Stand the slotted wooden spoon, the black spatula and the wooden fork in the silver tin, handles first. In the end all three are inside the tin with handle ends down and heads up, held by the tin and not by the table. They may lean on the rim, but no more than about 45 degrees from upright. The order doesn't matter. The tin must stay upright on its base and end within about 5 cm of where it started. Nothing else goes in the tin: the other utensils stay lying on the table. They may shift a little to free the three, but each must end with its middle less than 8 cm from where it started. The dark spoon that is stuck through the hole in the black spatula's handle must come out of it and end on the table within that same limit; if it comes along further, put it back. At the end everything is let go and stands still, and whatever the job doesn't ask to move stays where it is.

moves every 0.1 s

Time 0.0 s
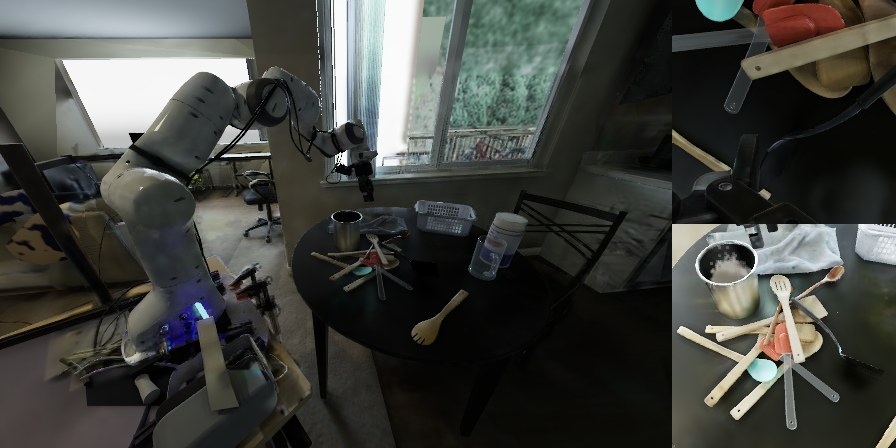C527 R535591468517589458537533587087e447497411

R503507500502507499472
R506514500504515499472
R509521500506521498476
R512525500508525498486
R513526500508526498500
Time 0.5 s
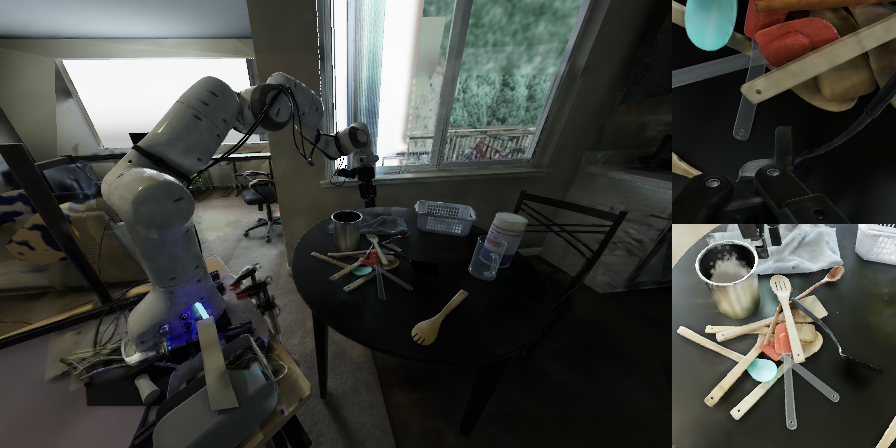C527 R537597468512591460552528580059e449501411

R514525502508527498500
R514524504508527498500
R513524505508527498500
R512524504508527498500
R512524504508527498500
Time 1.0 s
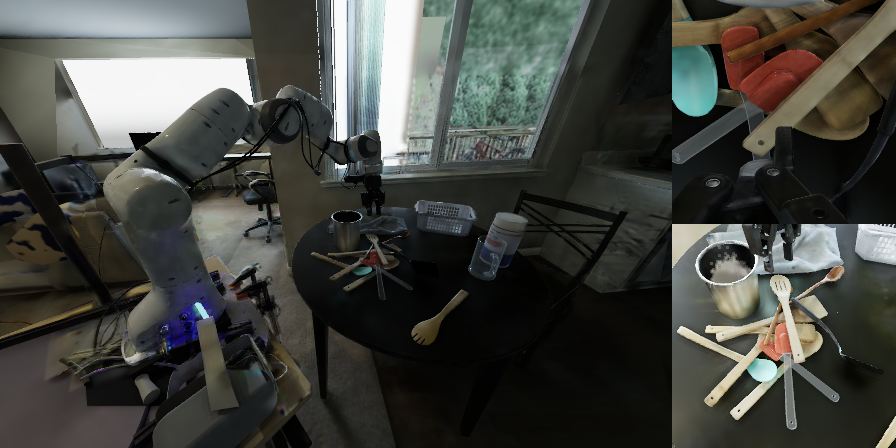C527 R541606467503594466576520562059e454509411

R513524504508528498500
R514524505508528497500
R514524505509527497500
R514525506509527497500
R513523505509525497500
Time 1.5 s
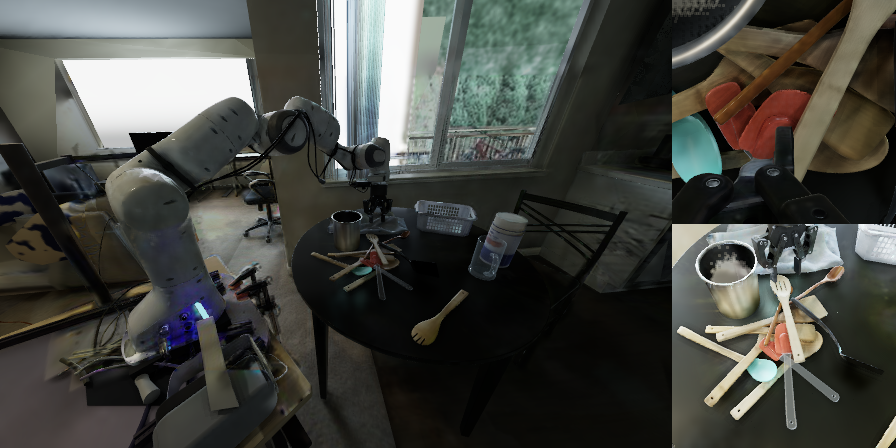C527 R544615467496597475592513536059e459515410

R513520505508523497500
R511516505507520498500
R508510505505514499500
R507508505504512499500
R507508505504511499500
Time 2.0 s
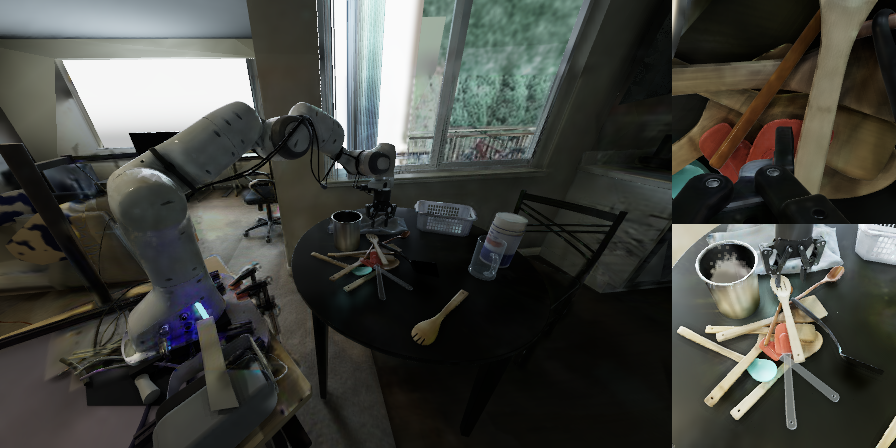C527 R547620467494598481598510519059e461518409

R507509505504512499500
R508510504505512499500
R508511504505512498500
R507508503504510499500
R505505503503507499500
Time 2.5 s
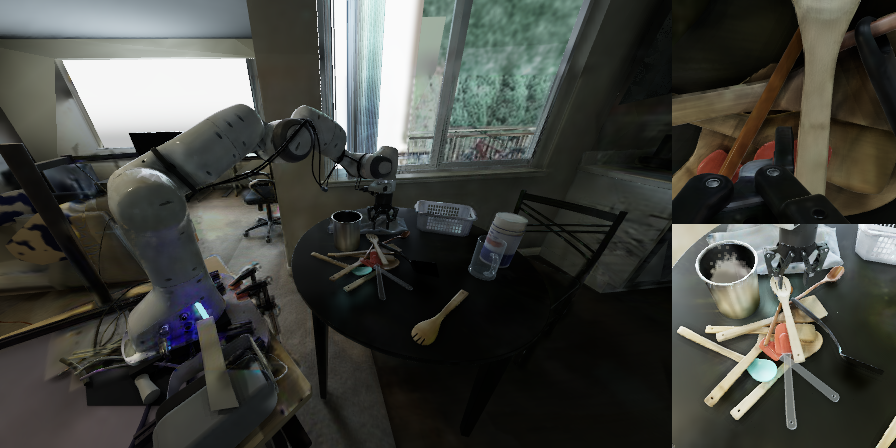C527 R548623467494599485599508508059e462519408

R503503503502505500500
R503501503502504500500
R502501503502503500500
R503501503502503500500
R503501503
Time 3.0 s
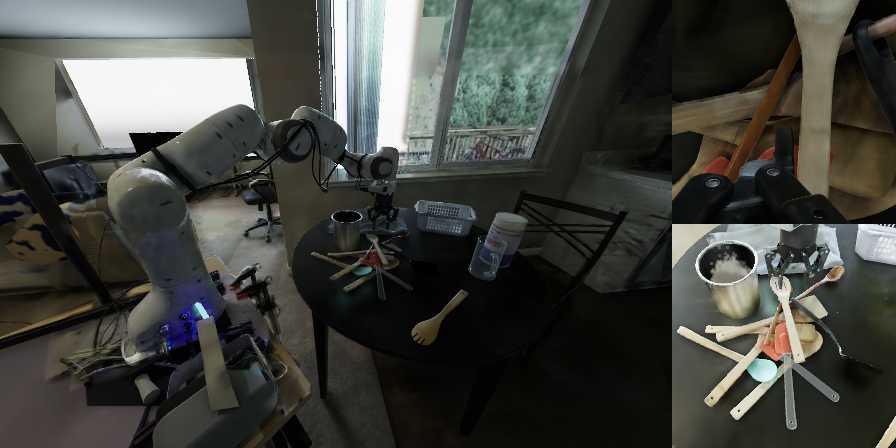C527 R548623468493599486600508505059e462520408

R503501502
R502501501
hold
hold
hold
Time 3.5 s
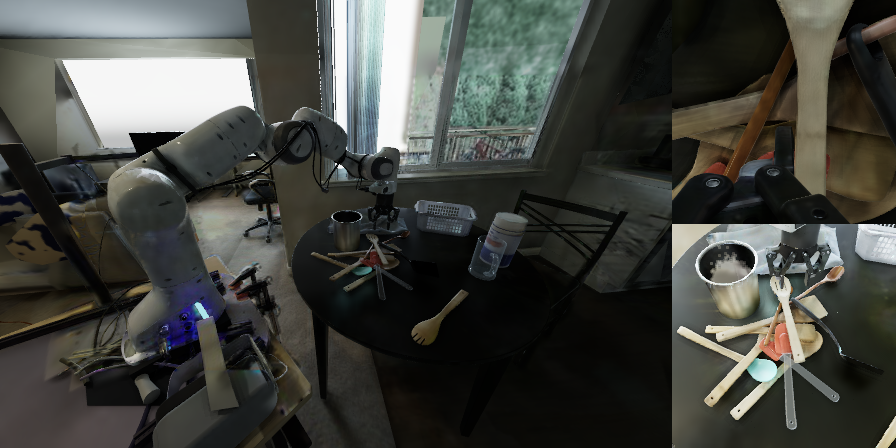C527 R549624468493599487600507504059e462521408

hold
hold
R497511494499500502475
R495523487498499505475
R494533482497499507479
R493538480496499508489
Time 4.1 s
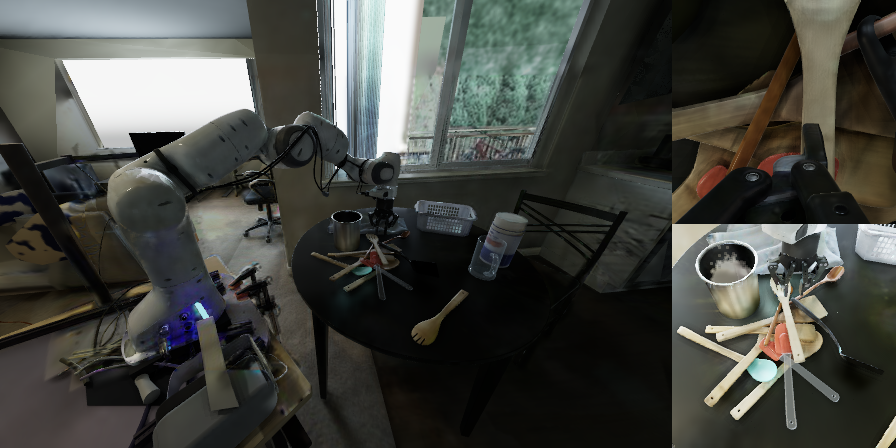C527 R548630465490598485599510503035e463524408

R492535485497498507500
R492529491498497506500
R491522497499497505500
R490518501500497504500
R490516503501497504500
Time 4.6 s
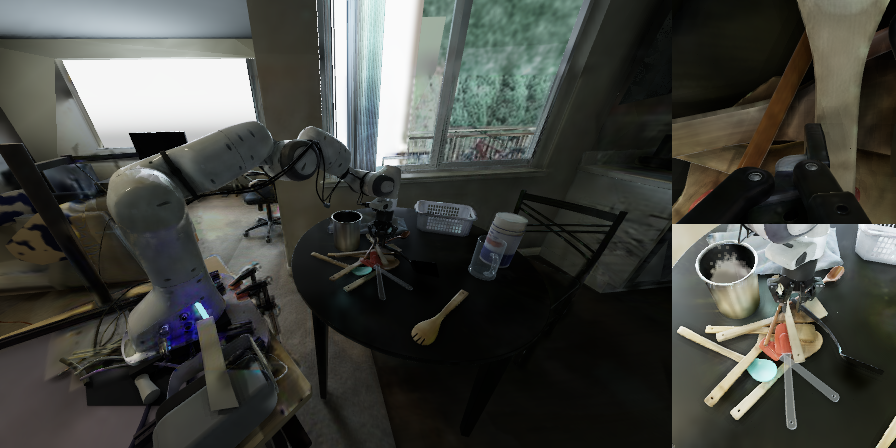C527 R546641462487598482599514502034e465532407

R489516504501497503500
R491511504501497503500
R494506503501497502500
R497502503501497501500
R498499503501497501500
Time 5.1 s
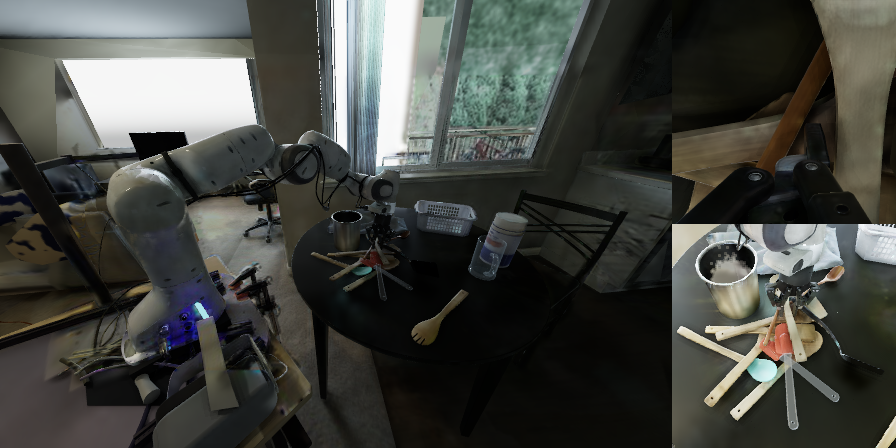C527 R545645462485597482599515502034e465534408

R498499503501497501500
R497499503501497501500
R497500502
R498500501
R499500500500499501465
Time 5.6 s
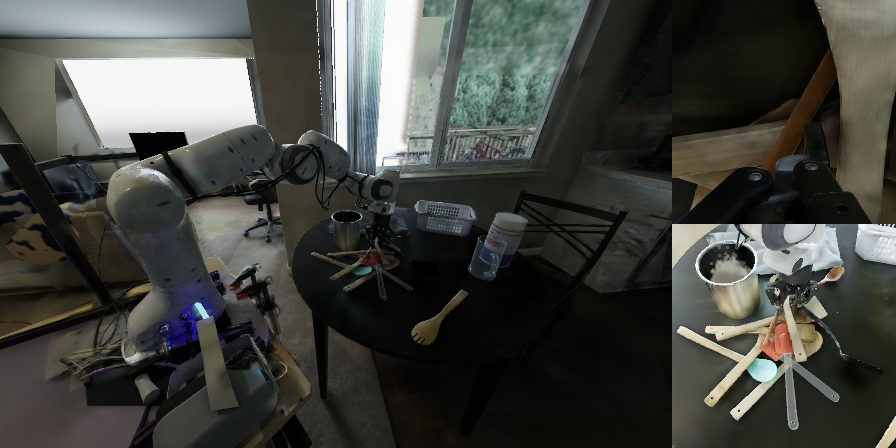C527 R544645463485597483599516504033e465534408

R499500499500500501465
R500500499500500500468
R500500499500500500477
R500500499500500500477
R500500499500500500477
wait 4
R502491494
R504481490
R506470486
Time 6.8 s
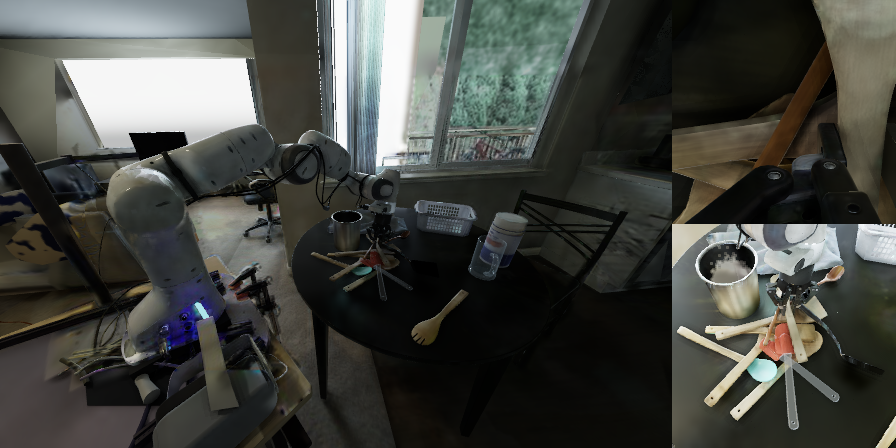C527 R545643462485598483599516505022e465533407

R505461483
R504452481
R502447479
R498459482
R494472484497500502490
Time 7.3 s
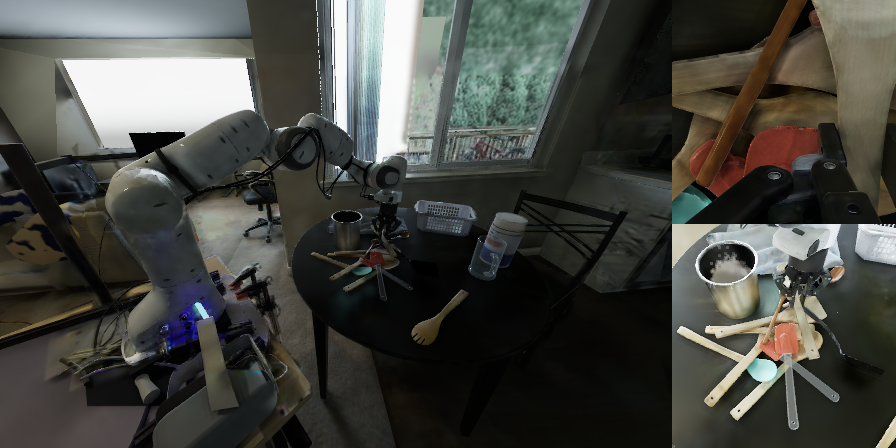C527 R550630459486598486599515505022e465523405

R491485486496500502490
R491493488496500502490
R492495489496500501490
R493494490497500501490
R495493492497500500490
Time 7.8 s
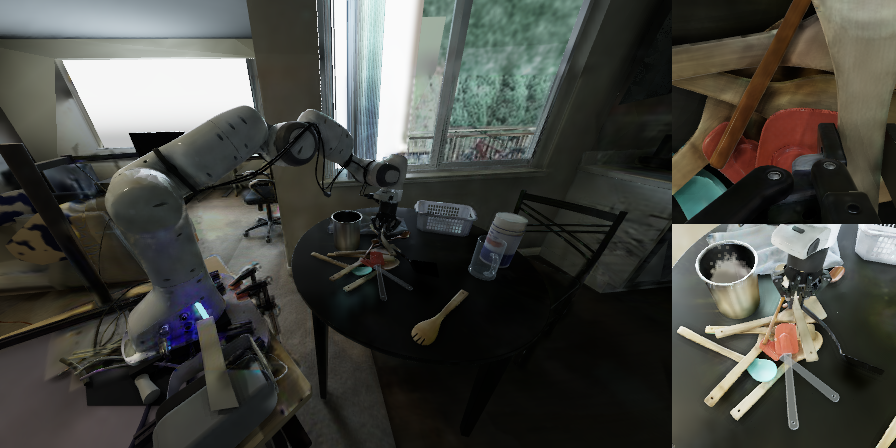C527 R548629457485598485599516504022e465521405

R496493495
R498495497
R499498499
hold
R501502500
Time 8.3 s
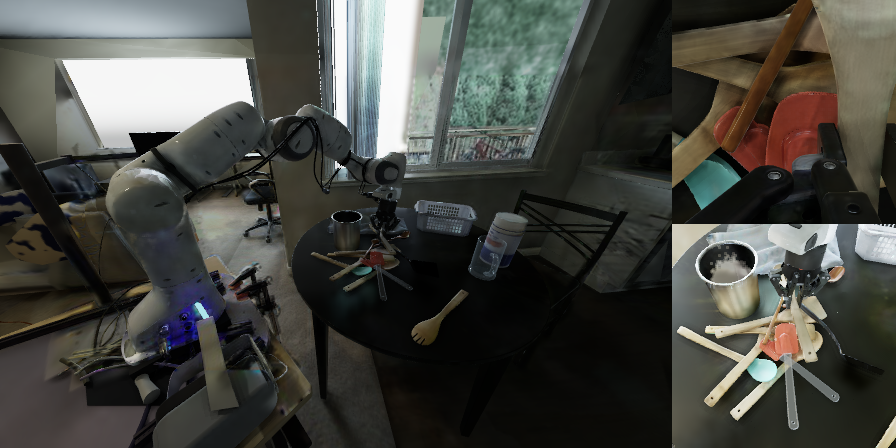C527 R547627456485597483599516505022e464518405

R502502500
R502501501
R502501502
R502501502
R502501502
R502501502
R502501502
R502501502
R502501502
R502501502
R502501502
R502501502
R502501502
R496482515507497502490
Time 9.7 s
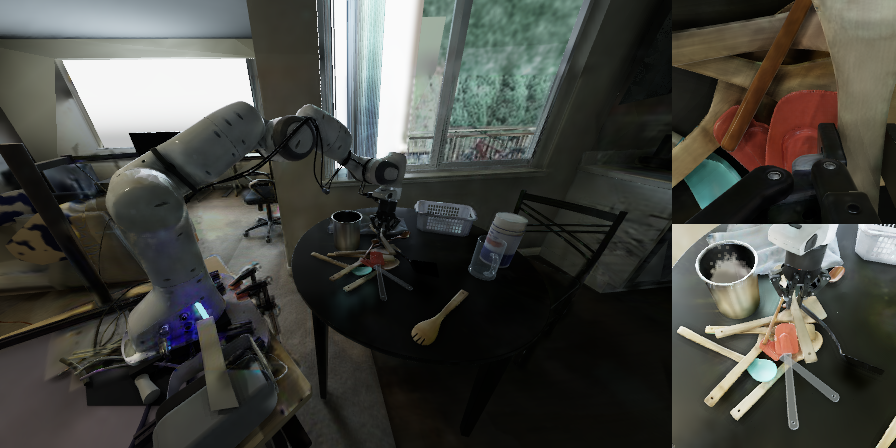C527 R547626456485597483599516504022e464517405

R491464527514495503490
R484446538520493506490
R478433541524491508490
R473429537526490509490
R468430532526490509490
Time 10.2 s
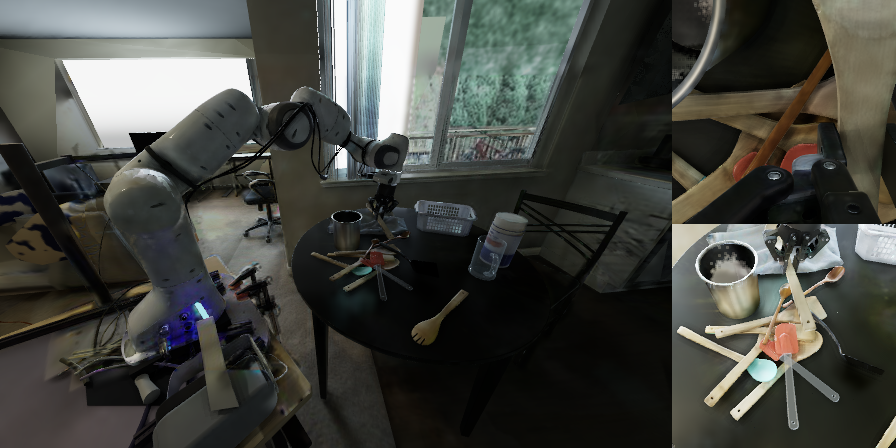C527 R545608471482598503597517515022e463508401

R461438528526489510490
R456445526527489509490
R450453523527489509490
R447458520527489508490
R445462516527489508490
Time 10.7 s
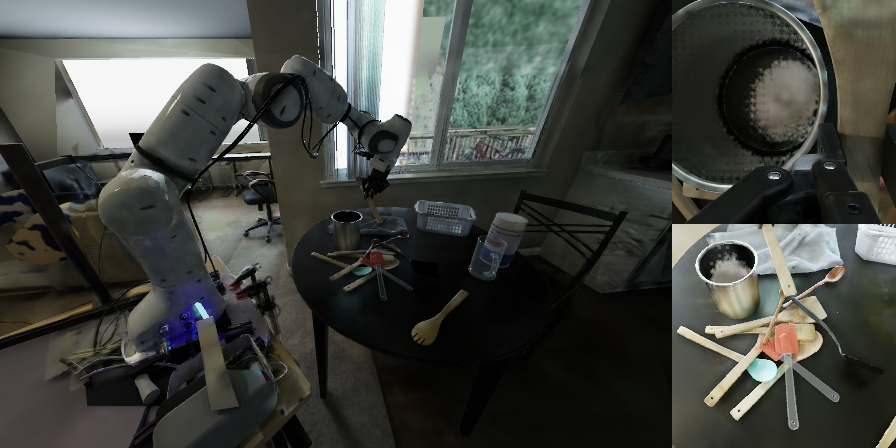C527 R533588484471591531593519531022e460494394

R445463513527489507490
R446464510527490507490
R448465508527490506490
R450467506526491506490
R452468505526491505490
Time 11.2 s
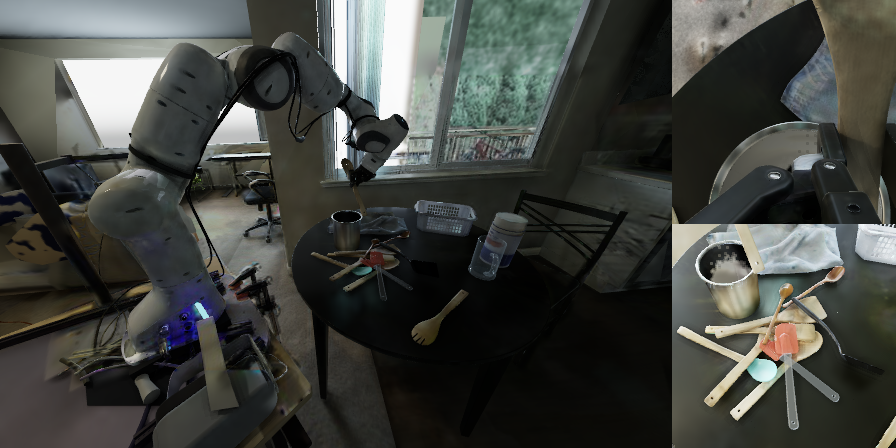C527 R517576491458573554587514548022e457485386

R455473505525492505490
R456476506523492505490
R459485508518494504490
R461491511514495503490
R468504510509497502490
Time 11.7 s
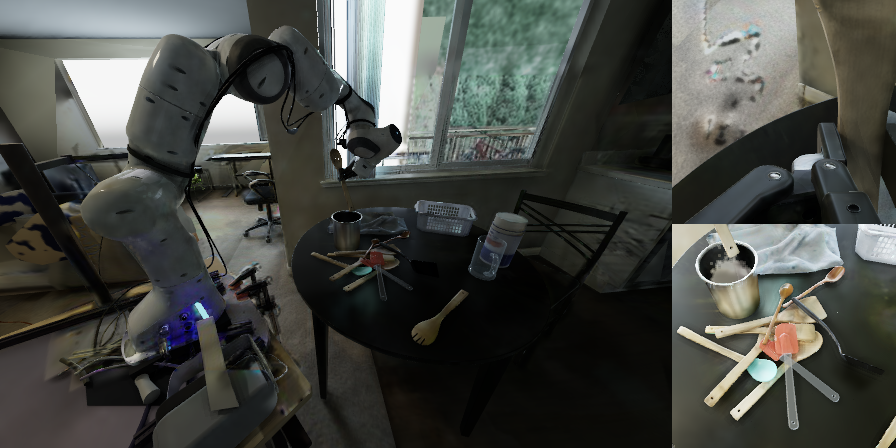C527 R504571497450557565582507557022e455482382

R474514509506499500490
R485528503504500499490
R492539500504501499490
R496532499504501500490
R500536498504501500490
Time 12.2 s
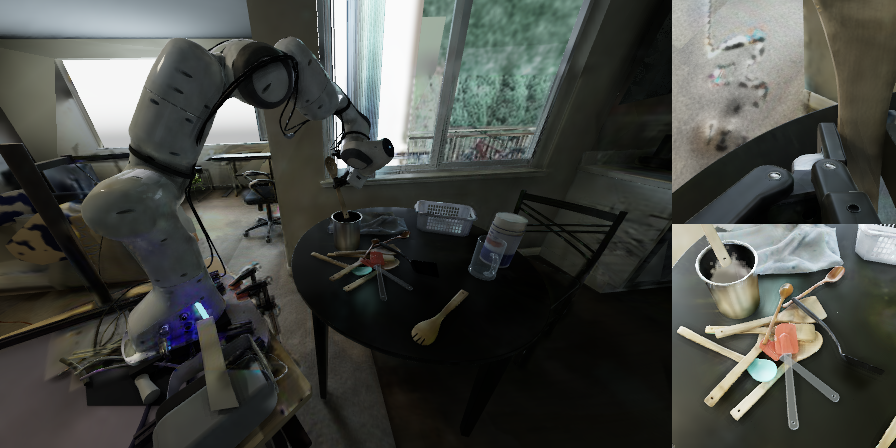C527 R499581498449556565581506558022e457484384

R502538498503501500490
R502531498503501500490
R503535497503501500490
R505538496503501499490
R506529497503501499490
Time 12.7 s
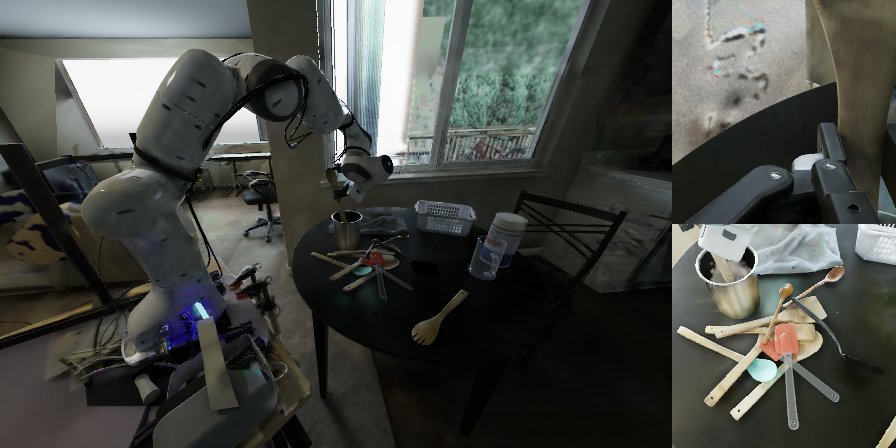C527 R499594496449556565581506558022e461489385

R508530495503501500490
R510529494503501500490
R510522495504501499490
R511522495504501499490
R511520495504501499490
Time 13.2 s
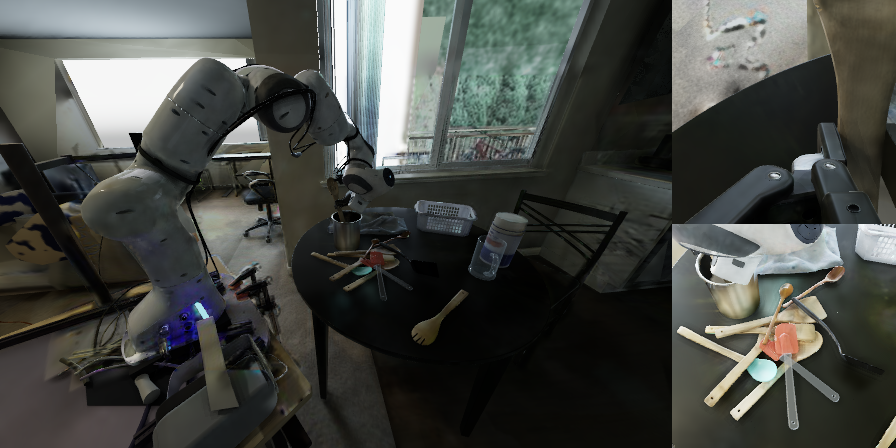C527 R500604493448556565581506559022e464494386

R512519494503501499490
R510514496503501500490
R509512497503501500490
R508511498503501499490
R507510497503500499490
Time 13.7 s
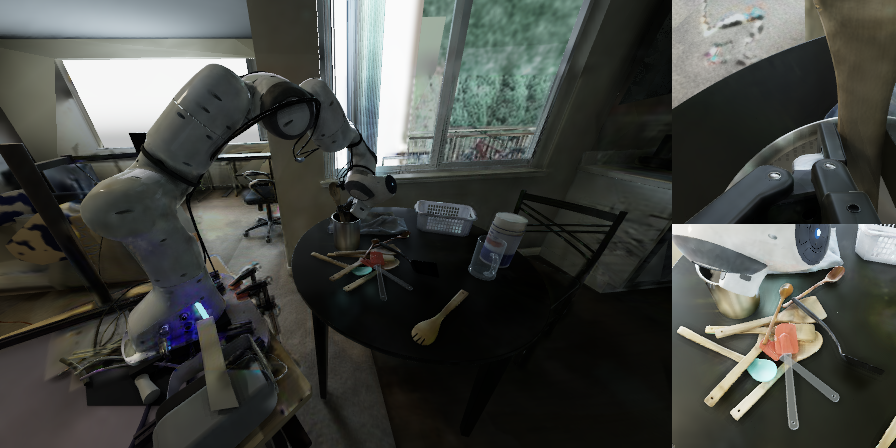C527 R502609491449556565581506558022e467497386

R507510497503500499490
R507510497
R507510496
R507510496
R506507497
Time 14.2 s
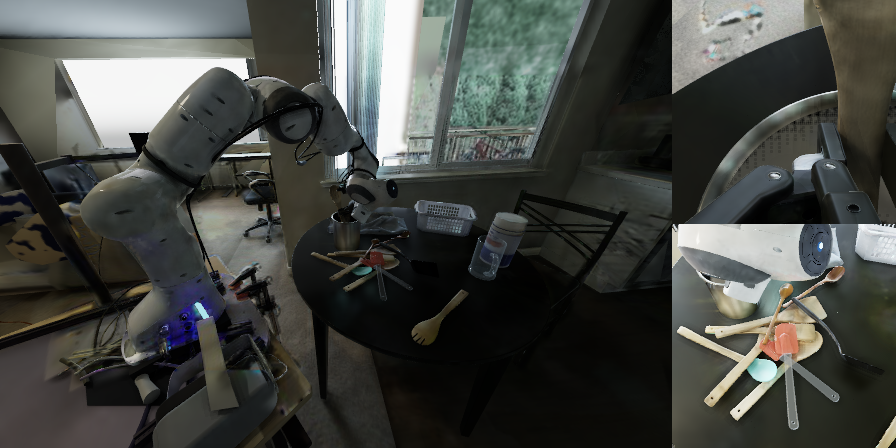C527 R503612490449555566581506558022e468499386

R505505498
R504502499
R504501500
R503501500
R502500500
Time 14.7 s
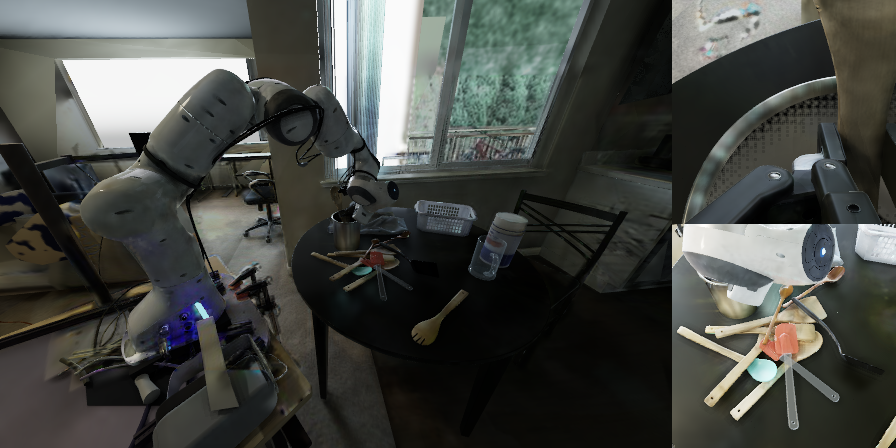C527 R504613489449555566581504558022e468500385

hold
hold
hold
hold
hold
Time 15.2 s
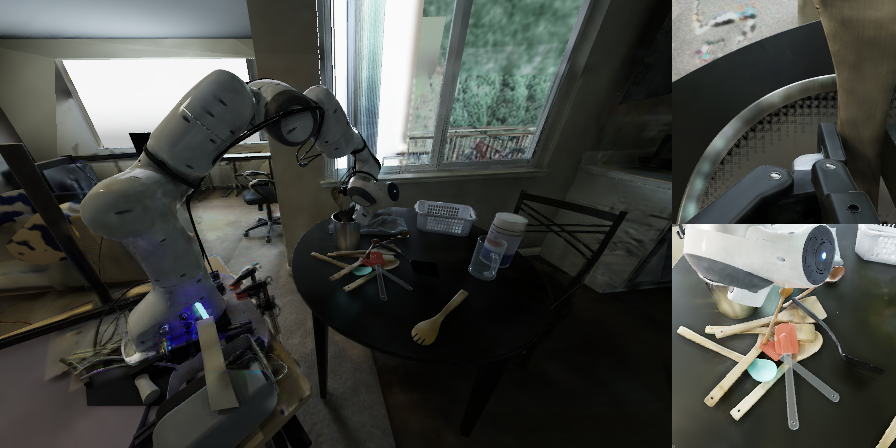C527 R505613489450555567581504558022e469500385

R499499500500500501517
R499499500500500501517
R499499500500500501517
R499499500500500500510
hold
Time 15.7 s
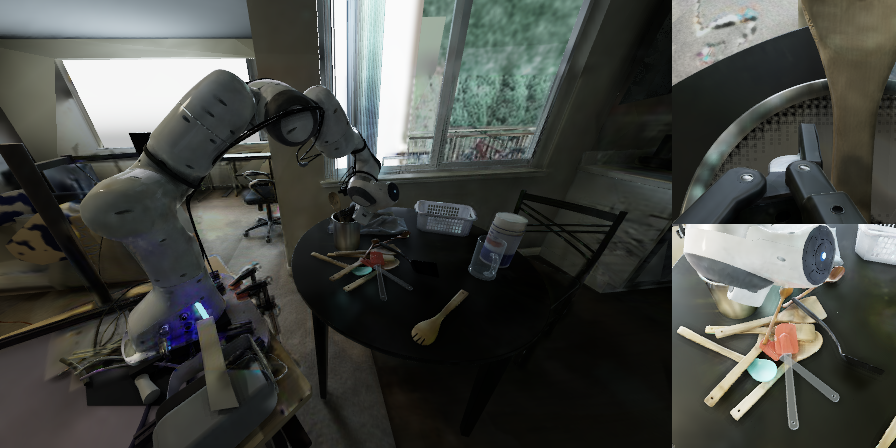C527 R505613490449554567581504558039e468500385

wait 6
R509485488
R518470476
R528459462498499497520
R533454452497498495520
R531463449495497492516
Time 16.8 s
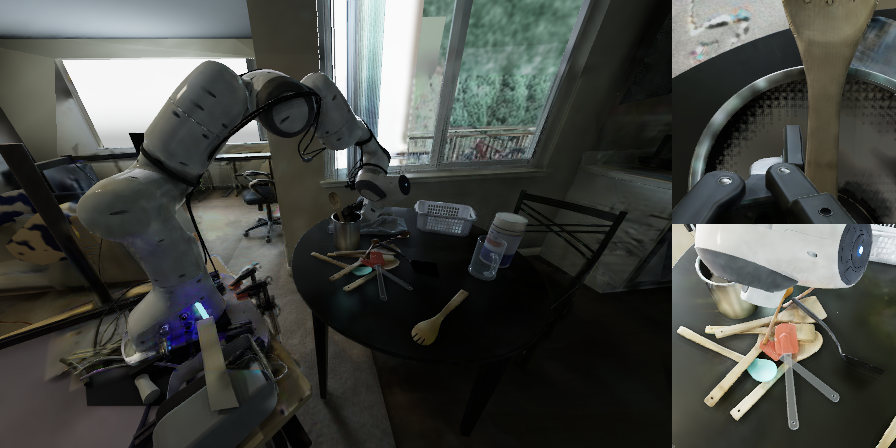C527 R514603481451554568582501558056e468495381

R526474450493496491507
R521483453492496490500
R510492466494496493500
R510497466494496492500
R514500464493495490500
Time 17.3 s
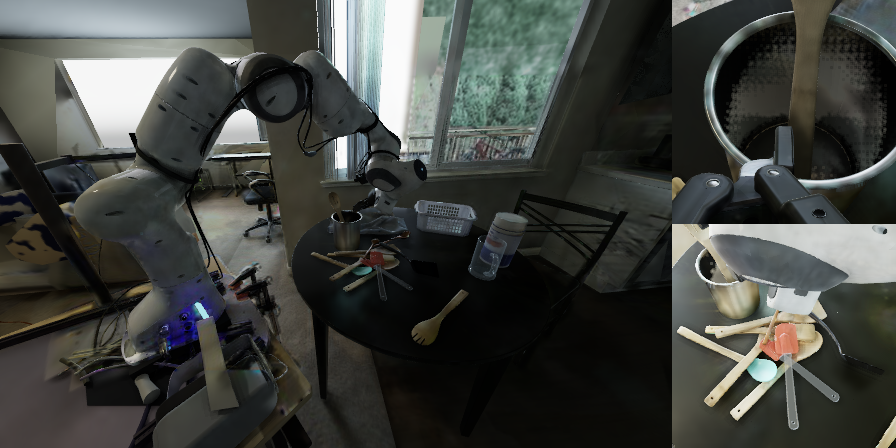C527 R523597469455561565581496559059e465490377

R520501458493495488500
R515499466494496491500
R519501467494496490500
R523505467493495489500
R529508464493495487500
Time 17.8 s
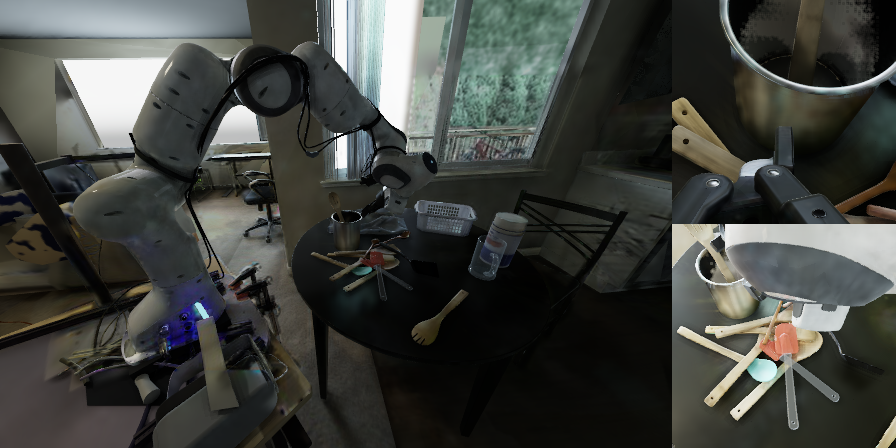C527 R532597456460570559577491563059e465488374

R525507472494496489500
R528508472494496488500
R531510472494496487500
R536512469493496486500
R530510475494496489500
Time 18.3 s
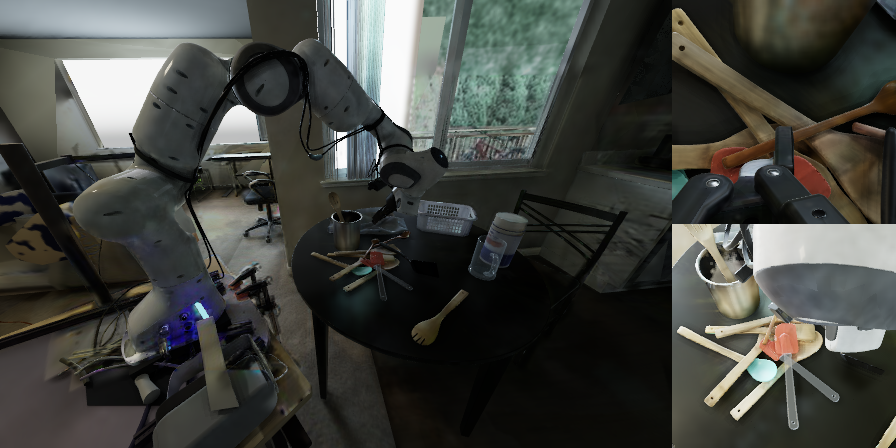C527 R541599446468578554573485566059e465488373

R532512474494496488500
R535514473494496487500
R540517470494496486500
R533515476495496489500
R534515476495496489500
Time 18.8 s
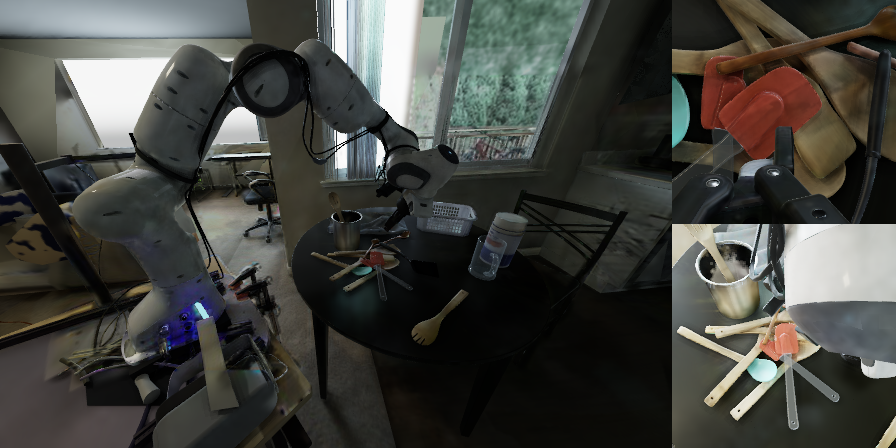C527 R552602436476584549569479569059e466489372

R537515474494496488500
R542516471494495486500
R534514477495496488500
R535514476495496488500
R537515474494495488500
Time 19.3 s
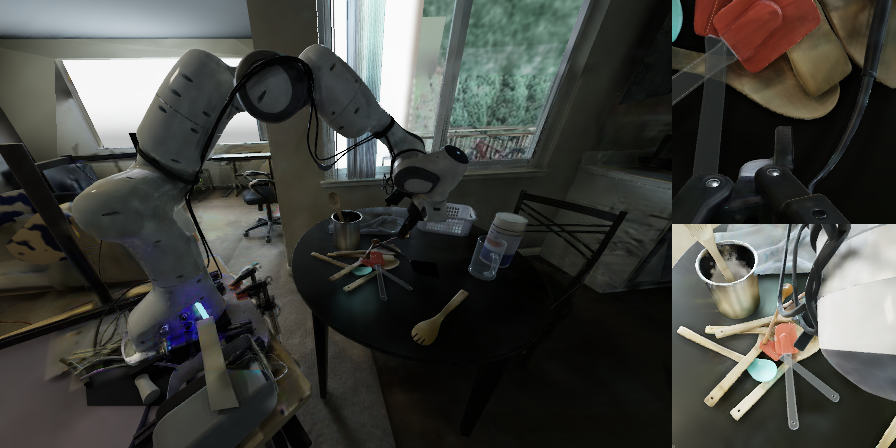C527 R562605426485589544564474573059e468492371

R540515472493495487500
R535513477494496489500
R532512479495496490500
R529511482495496490500
R527511484496496491500
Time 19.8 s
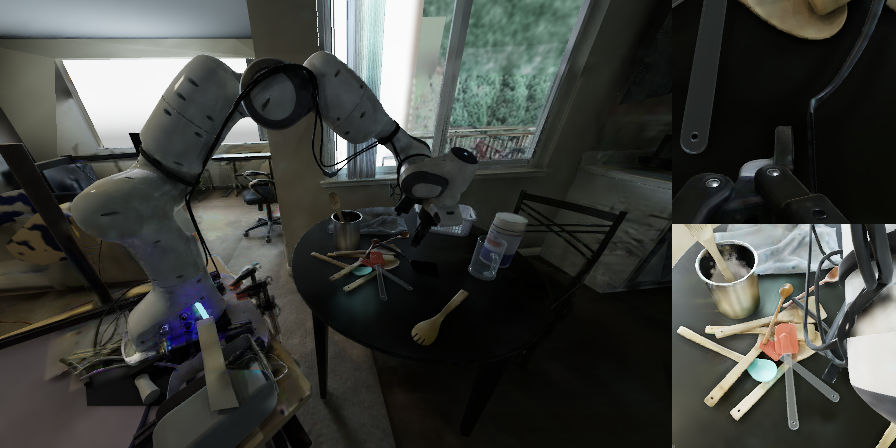C527 R572608418494592539559472576059e471495370

R524510486496497492500
R522509488496497493500
R519508489496497493500
R518507491497497494500
R516507492497497494500
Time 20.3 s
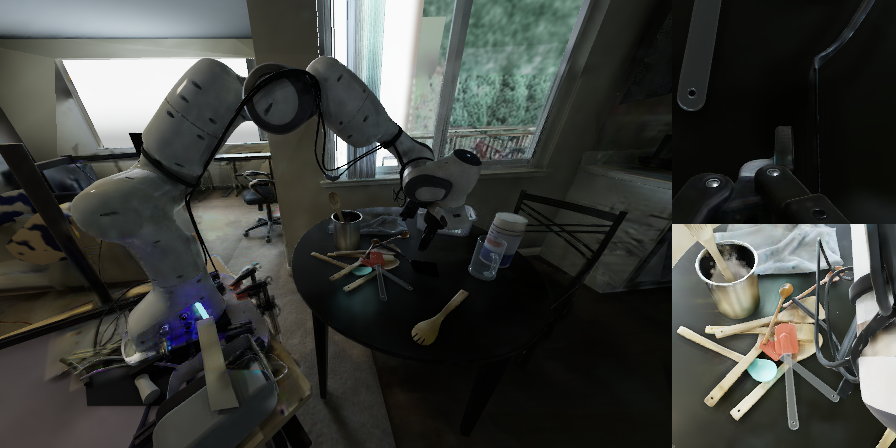C527 R576610414498593538556470577059e472497370

R516507492497498495500
R516507491497498495500
R514506493497498495500
R512506495497498496500
R510505497497498496500
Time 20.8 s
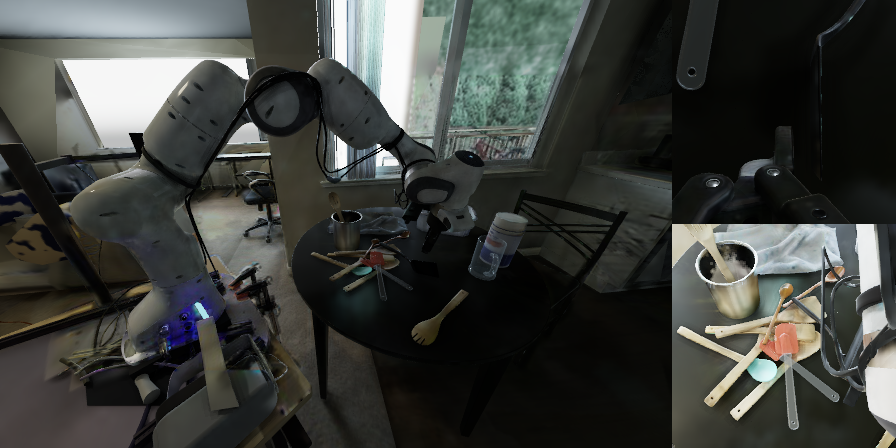C527 R579610412500593537555469578059e472498369

R509505498497498497500
R508504498498498497500
R508504498498498497500
R507504499498499497500
R504503500
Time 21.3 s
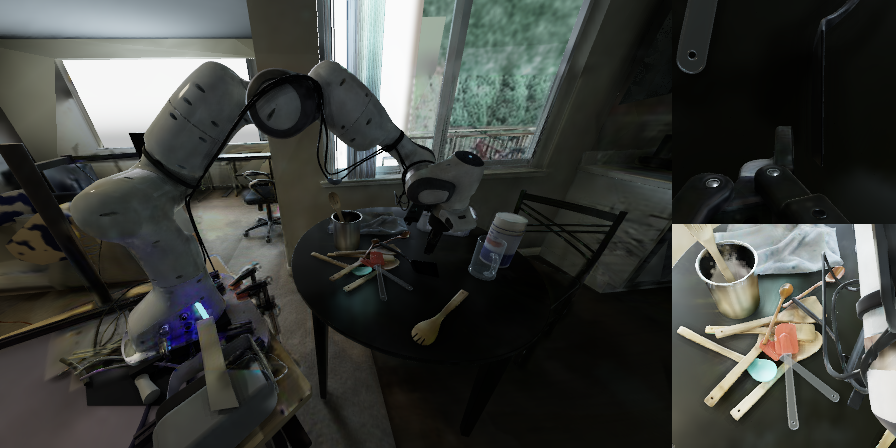C527 R580611411502594535553470579059e473499369

R502502502
R500500503
R500499503
R499499501
hold
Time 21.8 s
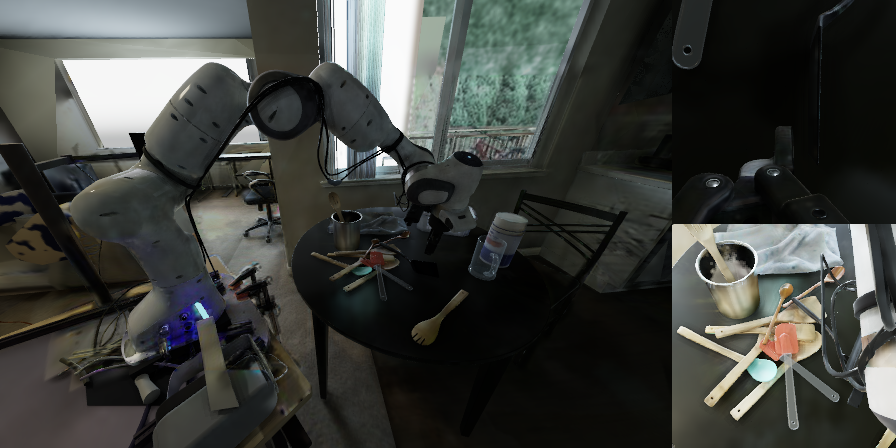C527 R581612412502594534552469580059e473499370

hold
hold
R499514502500500501482
R499529505500500501482
R500530505500500501486
R502537507
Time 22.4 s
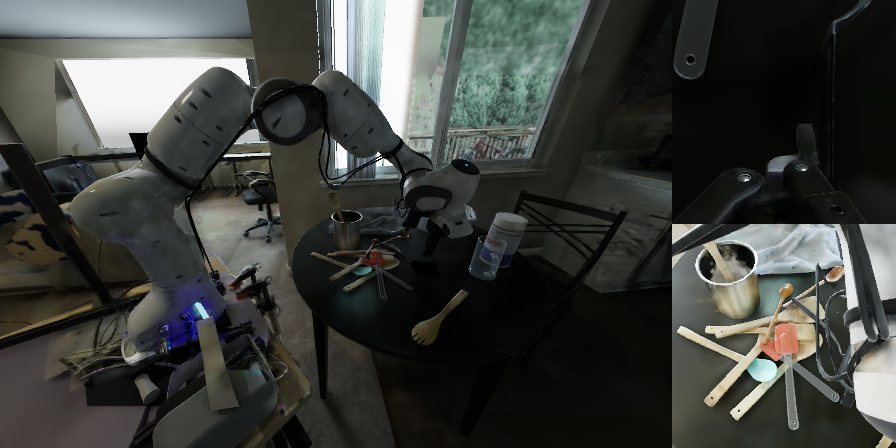C527 R580618413501594534553470579041e475502370

R504540508
R505539509
R505538511
R505534511
R505530512
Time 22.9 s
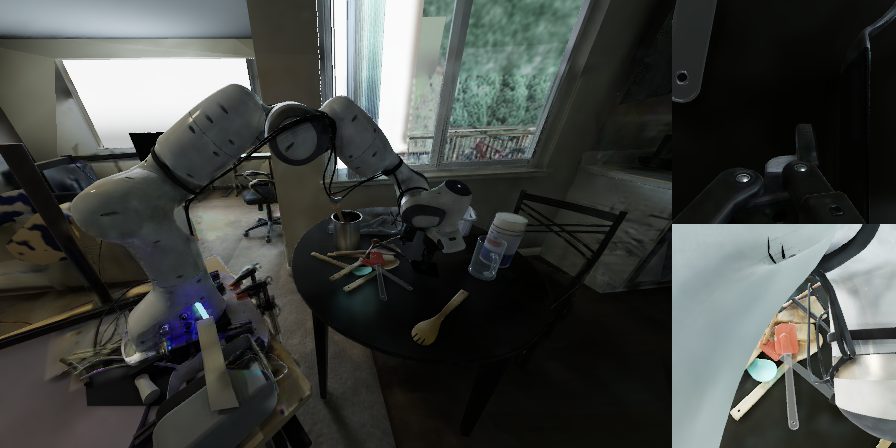C527 R580632416501594534553471579041e478511372

R505520509
R505511506
R505504503
R504500502
R502499501500500500460
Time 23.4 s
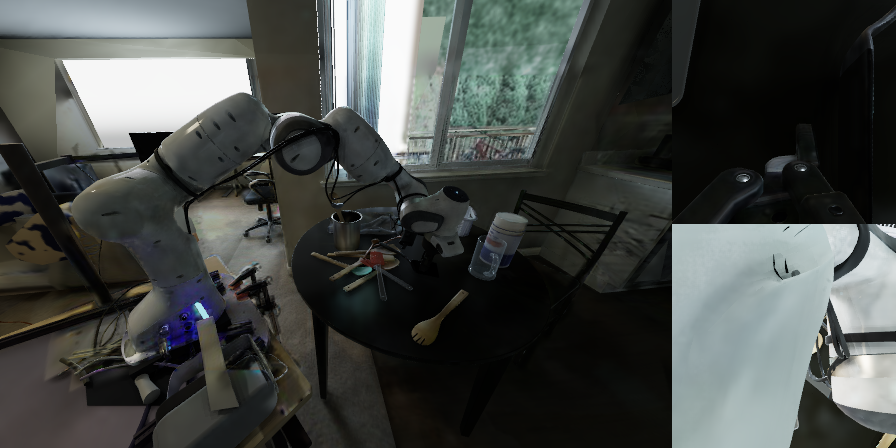C527 R581635417502594535553470579040e479515373

R500500500500500500460
R498501500500500501461
R498501500500500501471
R498501500500500501481
R498500500500500501491
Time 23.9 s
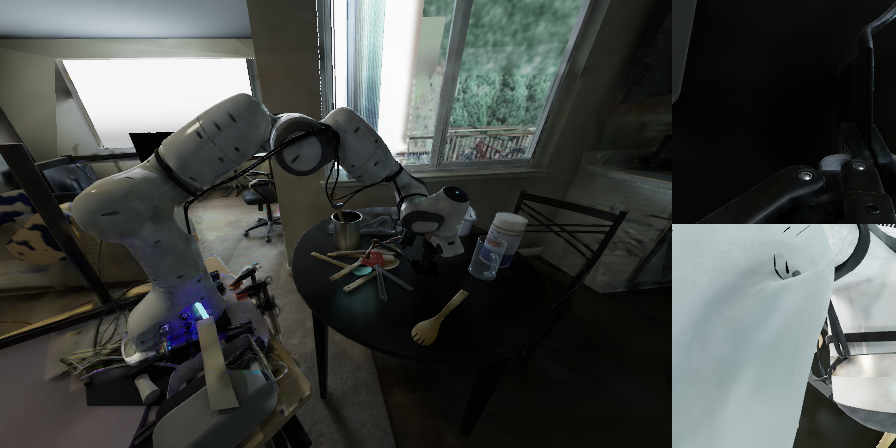C527 R582636417502594535553470579003e479515373

hold
hold
hold
hold
hold
hold
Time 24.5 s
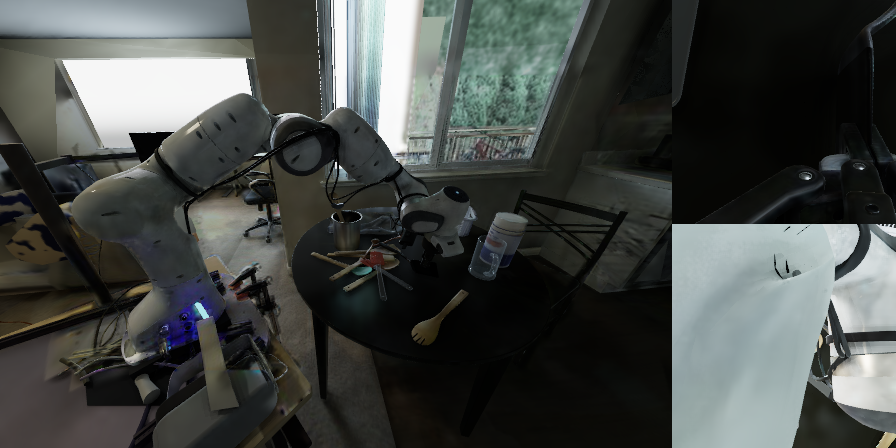C527 R581636418501594535553470579003e479516373

hold
R499495499495502507497
R498489498491503513497
R498485497488504516497
R500483496487504516497
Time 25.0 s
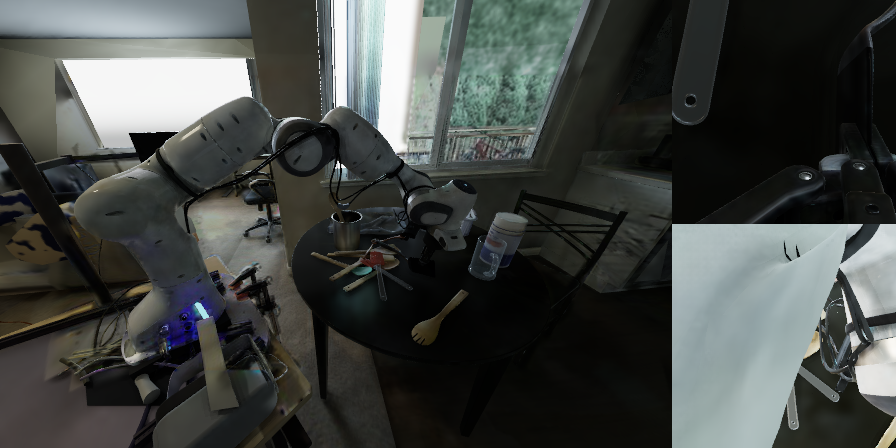C527 R578632417488595528556483581003e479517375

R496488491490504511497
R492493486493503506497
R487498481495503502497
R480497478497502501497
R475493475498502501497
